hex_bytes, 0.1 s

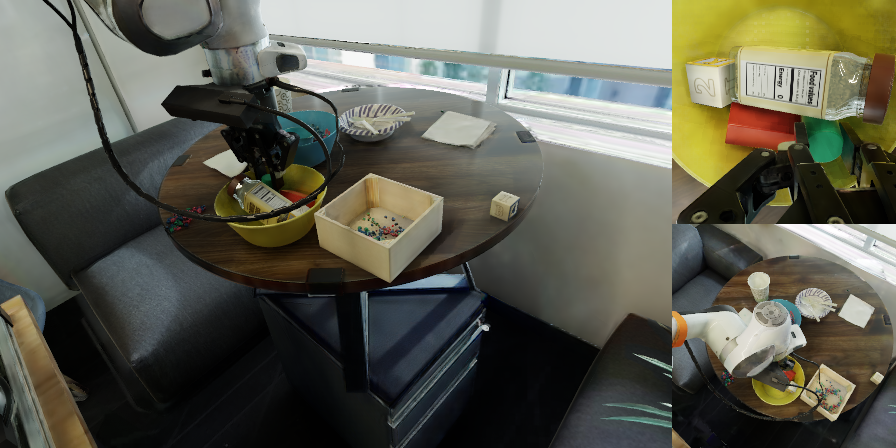R -148 322 556, -1 100 1, -87 -1 49, 29. Camera 386, -7 61 79, 99 12 0

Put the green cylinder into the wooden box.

800800800800800800FF0
